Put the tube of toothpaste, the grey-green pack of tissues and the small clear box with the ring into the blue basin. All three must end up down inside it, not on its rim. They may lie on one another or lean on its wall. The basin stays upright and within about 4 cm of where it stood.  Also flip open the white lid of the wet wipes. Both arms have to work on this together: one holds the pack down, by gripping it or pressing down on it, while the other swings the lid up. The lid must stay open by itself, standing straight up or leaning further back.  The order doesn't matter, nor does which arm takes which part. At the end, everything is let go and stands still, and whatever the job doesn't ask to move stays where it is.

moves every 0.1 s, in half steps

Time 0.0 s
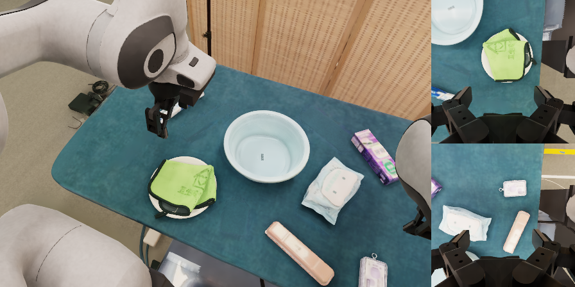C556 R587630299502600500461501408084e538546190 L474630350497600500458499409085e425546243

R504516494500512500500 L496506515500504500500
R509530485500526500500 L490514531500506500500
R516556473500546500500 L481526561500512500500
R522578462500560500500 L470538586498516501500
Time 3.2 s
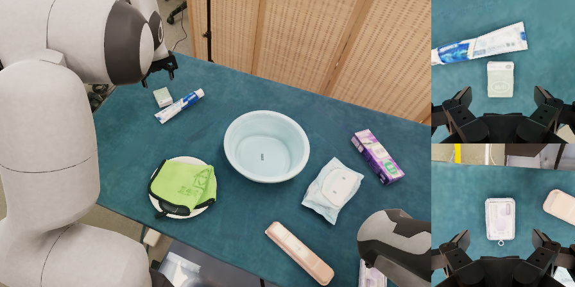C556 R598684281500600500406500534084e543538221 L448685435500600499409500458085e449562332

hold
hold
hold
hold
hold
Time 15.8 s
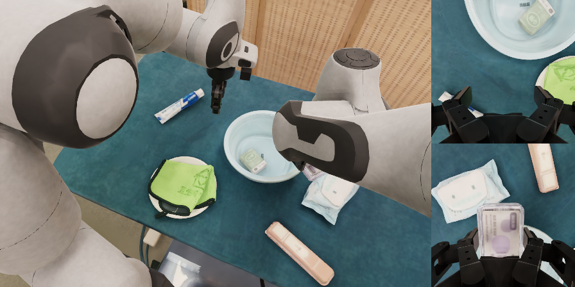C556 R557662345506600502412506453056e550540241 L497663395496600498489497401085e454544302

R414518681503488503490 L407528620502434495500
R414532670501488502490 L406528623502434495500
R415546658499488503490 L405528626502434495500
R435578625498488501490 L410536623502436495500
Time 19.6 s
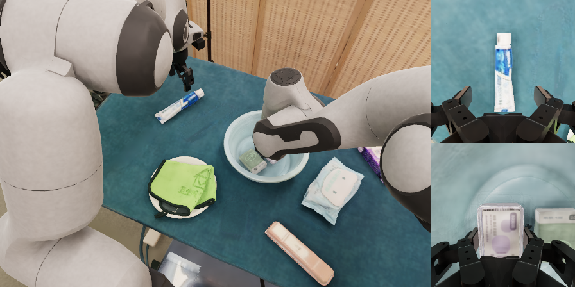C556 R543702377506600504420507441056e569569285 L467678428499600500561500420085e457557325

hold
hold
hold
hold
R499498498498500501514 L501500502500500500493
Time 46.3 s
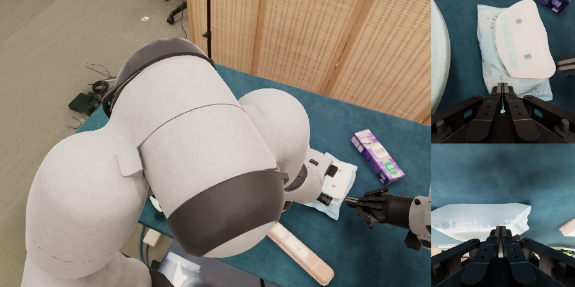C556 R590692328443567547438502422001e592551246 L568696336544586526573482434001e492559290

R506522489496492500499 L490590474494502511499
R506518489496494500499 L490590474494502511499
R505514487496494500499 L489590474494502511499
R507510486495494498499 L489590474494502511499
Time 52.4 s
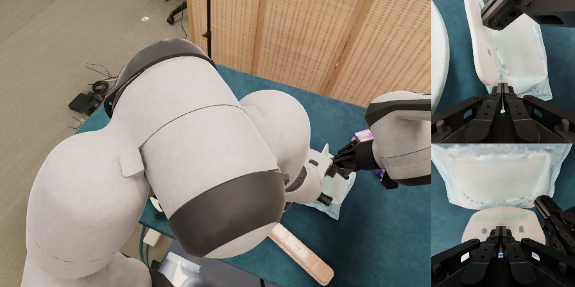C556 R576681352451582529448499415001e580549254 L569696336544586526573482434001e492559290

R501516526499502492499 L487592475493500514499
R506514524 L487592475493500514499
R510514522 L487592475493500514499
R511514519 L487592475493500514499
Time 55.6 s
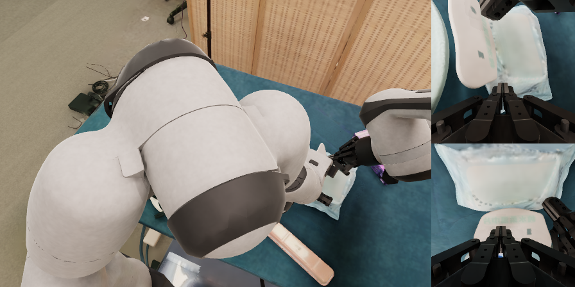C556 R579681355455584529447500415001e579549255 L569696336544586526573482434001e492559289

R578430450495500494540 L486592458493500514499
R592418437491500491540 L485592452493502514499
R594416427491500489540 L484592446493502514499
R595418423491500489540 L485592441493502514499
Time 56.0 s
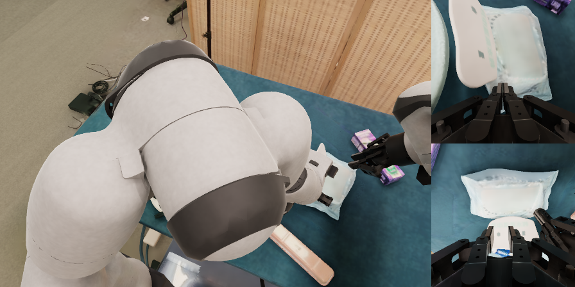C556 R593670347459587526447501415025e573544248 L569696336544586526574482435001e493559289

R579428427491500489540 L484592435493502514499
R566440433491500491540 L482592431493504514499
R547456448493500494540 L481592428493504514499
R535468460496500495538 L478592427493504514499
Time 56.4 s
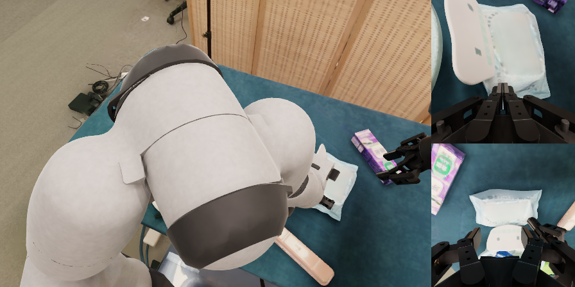C556 R603661338464590524446501416060e567541242 L569696333545585527574481435001e493560287

R520482476497498499529 L476590427493504514499
R509490485497498499521 L477588429494504516499
R503496492498498501512 L478586440494502516499
R500498496 L477580453493502514499
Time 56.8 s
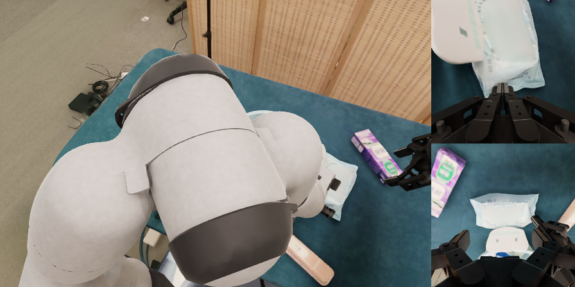C556 R605660336465591523446501416085e565541240 L569699328544586525573482434001e495561285

R500498496 L478572466495500513499
R501498497 L480564474494500511499
R501496497 L491546484496498506499
R502496499 L494536487495498504499
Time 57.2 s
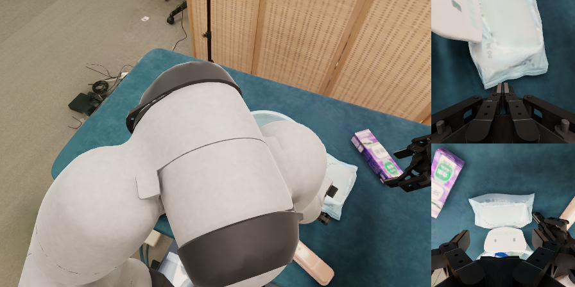C556 R605660335464591522447500415085e565541240 L567703326542588524573484433001e497562284

R503496501 L494536487495498504499
R502498504 L494536487495498504499
R500498504 L494536487495498504499
R500498504 L494536487495498504499
R500498504 L494536487495498504499
R500500504 L494536487495498504499
R500500504 L494536487495498504499
L494536487495498504499
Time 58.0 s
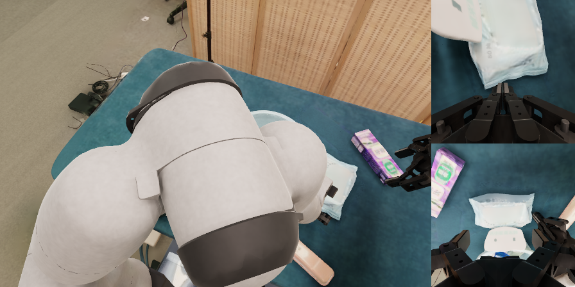C556 R605659335464591522447500415085e565541240 L567703326542588524573484433001e497562284

L494536487495498504499
L494536487495498504499
L494536487495498504499
R498510516500500500460 L494520487495498504499
R495516533499498498460 L494504487495498504499
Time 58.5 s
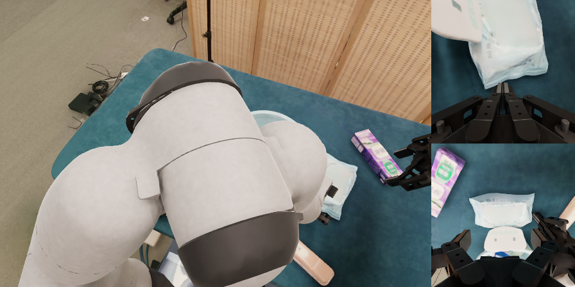C556 R605659336464591522447500415077e565541241 L567703326542588524573484433001e496562284

R493528562496498495460 L494482487495498504499
R491540587495500494460 L494462487495498504499
R489556623496502491460 L489436485494498507499
R485568647496502491460 L484418488493498510499
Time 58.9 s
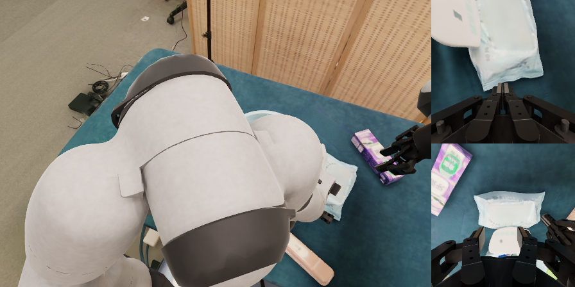C556 R603663345468593517450498414040e571544246 L567698325541588524573484434001e492558283

R485576662496502491460 L473392488491500515499
R484582669496502491464 L466374487490500517499
R488588650497504493473 L448358492488500518540
R492592629499504494482 L435350496487500519540
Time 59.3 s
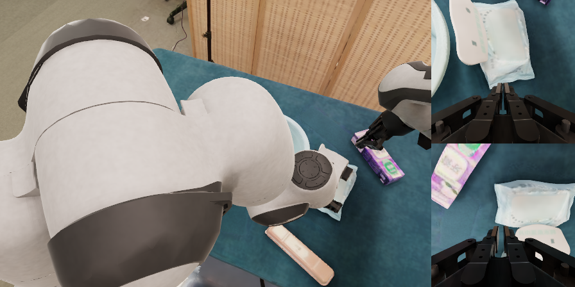C556 R599674365473595512451497413004e582553260 L565681326534592522575488435008e475547281

R494598599501506497492 L421360505486502517540
R495598577504506498500 L413372515486502517540
R494594555504506500500 L414392519487500515540
R493588543506506499500 L423408519490498513540
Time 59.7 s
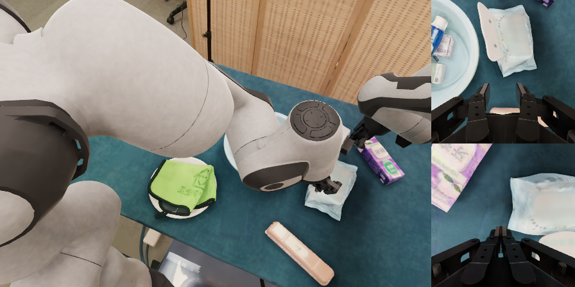C556 R597688373473596511451496413001e587563270 L555663329526595515575490435041e451539285

R495574533506504499499 L439430516493500510540
R497562528506504499499 L453448517497500508540
R497552523506504499499 L466470513501500506532
R499548522506504499499 L477486512502500505524
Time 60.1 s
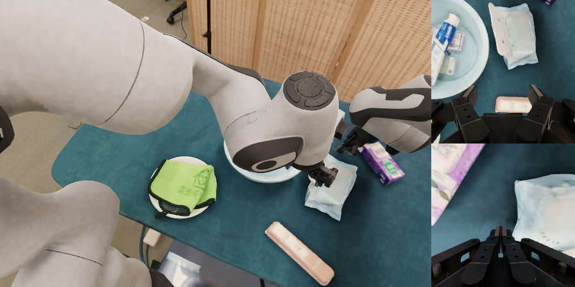C556 R596698374473596511450495413001e590568275 L549655330524596511575489435074e439539288

R498538516507504497499 L483494512504500505515
R497530512507504497499 L488498512504500505507
R495518504507504497499 L488498512506500504500
R495508498506504499499 L490498513506500504500
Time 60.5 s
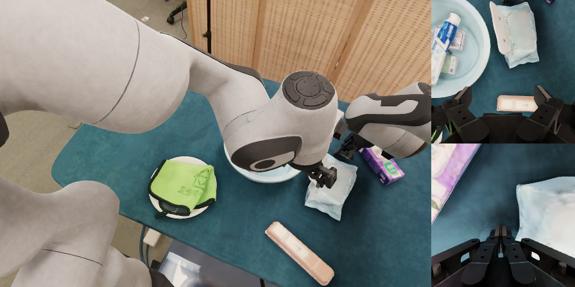C556 R596703373473596511450496413001e591571276 L548655330523597511575490434085e438539288

R496502491505504498499 L491496510
R498498486505504498499 L494496507
R502496484508504499499 L498496501
R504492480508502499499
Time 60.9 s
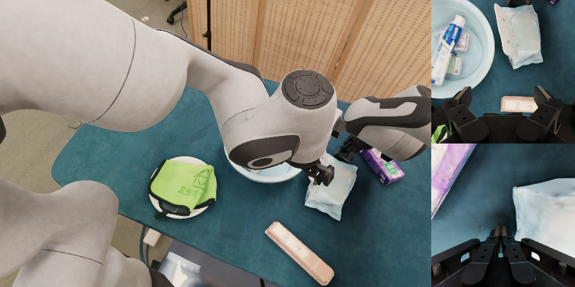C556 R596704372473596511450496414001e591571276 L547654331522597513575492435085e437539288

R506492475506502499499
R508492470506502499499
R508492470506502499499
R507492471506502499499
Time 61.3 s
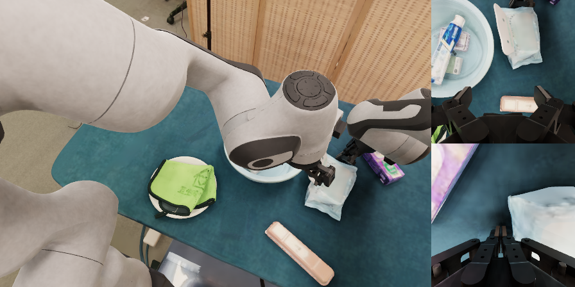C556 R598704370474596511449496414001e591569275 L547654331522597513576492435085e437539287

R507492471506502499499
R505492472506500499499
R503492477506500499499
R499492483506500499499
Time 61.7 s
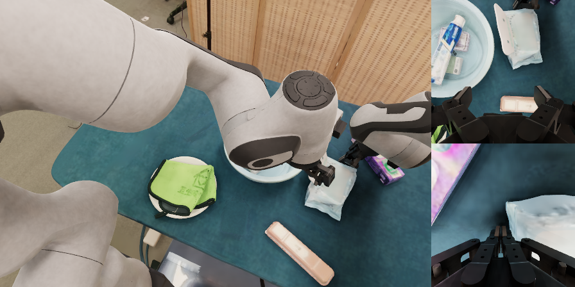C556 R599704367474596511449496414001e592568273 L547654331522597513576492435085e437539287

R497492488506502499499
R496492491507502501499
R496492491507502501499
R496492491507502501499
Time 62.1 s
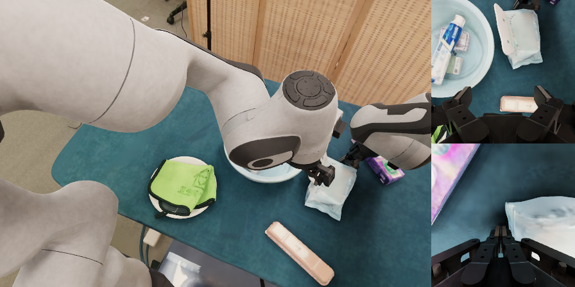C556 R599704366474596511449497414001e592568273 L547654331522597513576492435085e437539287

R495492494506502499499
R496492495
R494492501
R495494504
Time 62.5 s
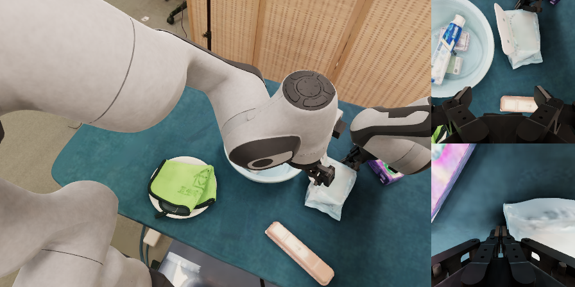C556 R599703365475596514449499414001e592567271 L547654331522597513576492435085e437539287

R496496506
R498498505
R500502504
R499502503
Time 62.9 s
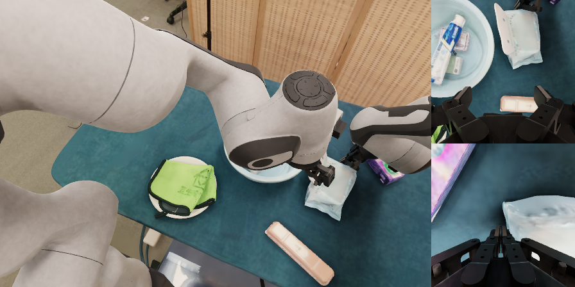C556 R599703365475596514448499414001e592566271 L547654331522597513576492435085e437539287

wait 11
R501502497
R500502491
R500502485
R502502479
R504502474
R509500472
R511498466
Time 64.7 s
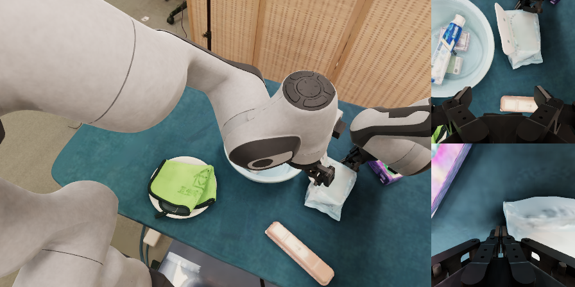C556 R599703364474596514448499414001e592566271 L547654331522597513576492435085e437539287

R512498464
R511496462
R510494463
R507492466
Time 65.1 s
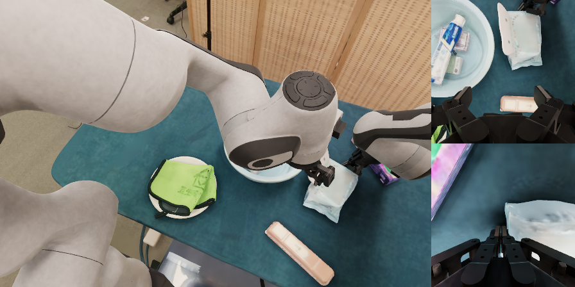C556 R600704361474595514448499414001e593566270 L547654331522597513576492435085e437539287

R505492472
R503492477
R502494479
R503494481
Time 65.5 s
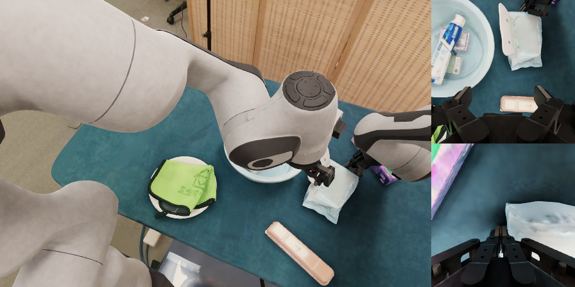C556 R600704360474596514448499414001e593565269 L547654331522597513576492435085e437539287

R502494484
R501494488
R501496493
R500496500
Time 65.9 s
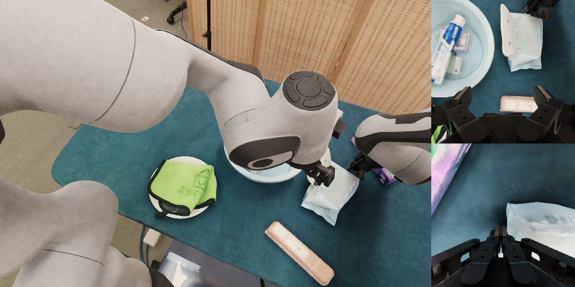C556 R600703358474596514449499414001e592564268 L547654331522597513576492435085e437539287

hold
R500500504
R500500504
R500502504
R500502504
R500502504
R500502504
R500502504
R500502504
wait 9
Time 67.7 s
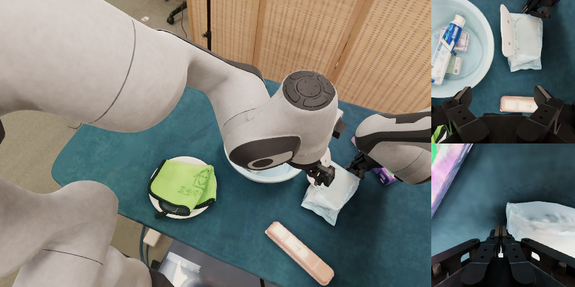C556 R600703358475596514449499414001e592564268 L547654331522597513575492435085e437539287

hold
hold
hold
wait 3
R507492510
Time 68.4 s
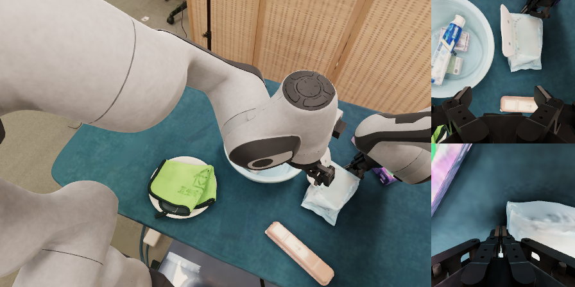C556 R600703359474596514449499414001e592564268 L547654331522597513576492435085e437539287

R513486520
R519474529
R523466531
R523448522497500503499
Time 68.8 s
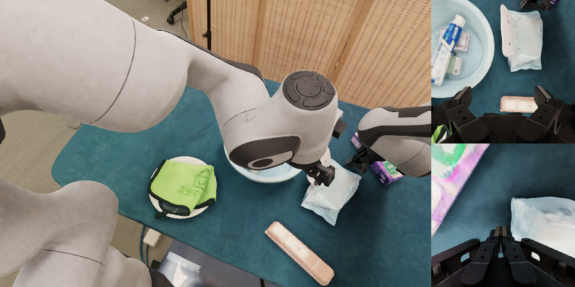C556 R603699364475595516449501414001e592563268 L547654331522597513576492435085e437539287

R523432512
R523410492498502505540
R521390473499504507540
R521374445501504506540
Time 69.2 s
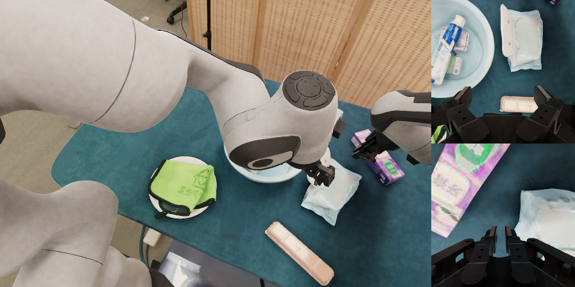C556 R605689366472594518447500415016e591560264 L547654331522597513576492435085e437539287

R524368421501502506540
R522372398500502504540
R518380384500500504540
R512398385499500503540
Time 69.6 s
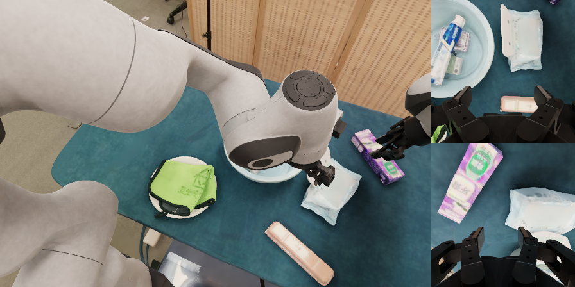C556 R610670358469593521445501417051e584551254 L547654331522597513576492435085e437539287

R507412394498500501538
R501434410497500499529
R497450425496500500520
R492472442496498500512
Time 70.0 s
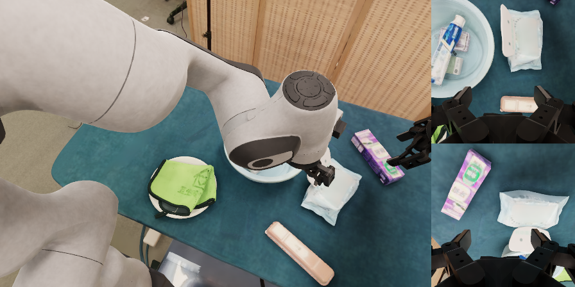C556 R612660349469592523444501417084e576545246 L547654331522597513576492435085e437539287

R491486456
R491496465
R492498468
R495498469
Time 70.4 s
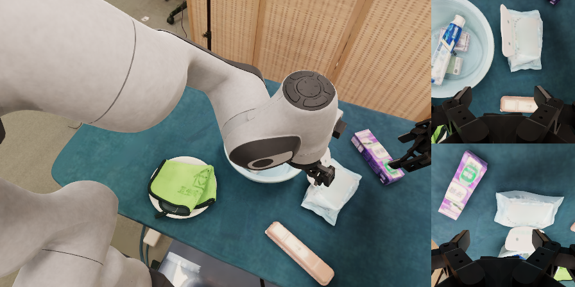C556 R611660347468592522445501417084e574544245 L547654331522597513575492435085e437539287

R498496475
R499494483
R499496492
R497498497
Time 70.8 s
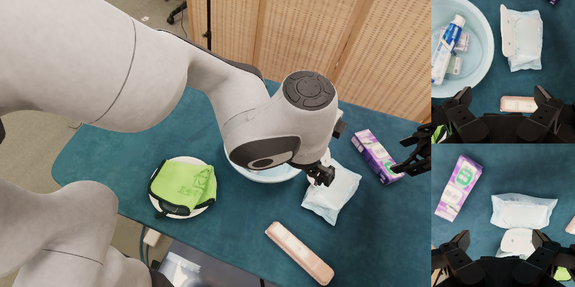C556 R611659344469593521445500417084e573543244 L547654331522597513575492435085e437539287

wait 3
R503502503
R503502503
R503502503
R502502504
R502502504
R502502504
R502502504
R502502504
R502502504
R502500504
R502500504
R502500504
R502500504
R502498504
R502498504
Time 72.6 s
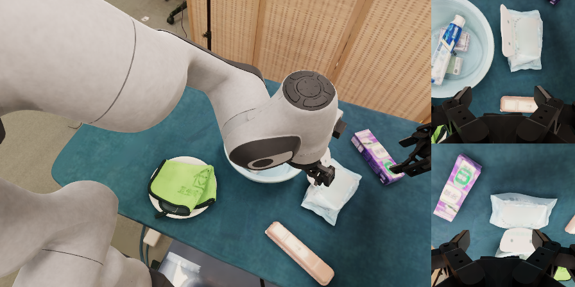C556 R611659344468593520445500417084e572543244 L547654331522597513575492435085e437539287

hold
hold
hold
hold
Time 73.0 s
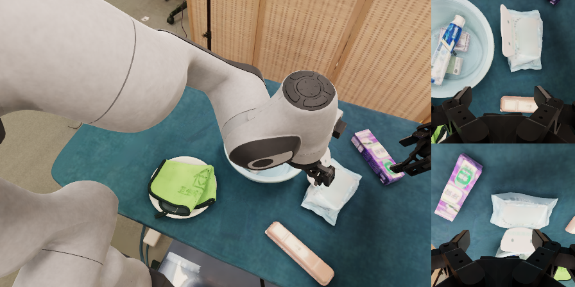C556 R611659344468593521445500417084e573543244 L547654331522597513575492435085e437539287

hold
hold
hold
hold
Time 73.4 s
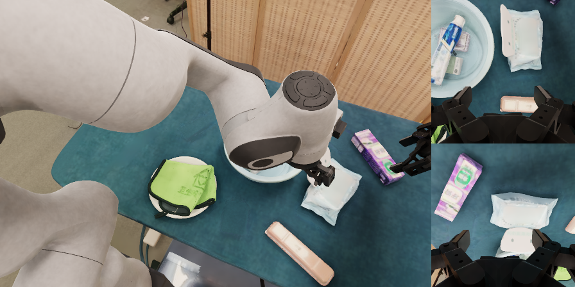C556 R611659344468593521445500417084e573543244 L547654331522597513575492435085e437539287

done
